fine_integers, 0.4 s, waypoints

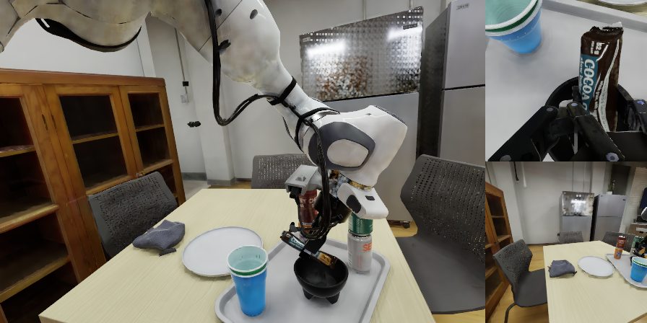R 498 -304 112, 7 47 -88, 99 -15 0, 38. Camera -18 -347 464, 92 31 -23, 29 -95 -12
49786,-30433,11236,-21005,-18112,-5283,3755

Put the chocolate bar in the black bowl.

49864,-30218,8241,-20055,-17335,-6500,3709
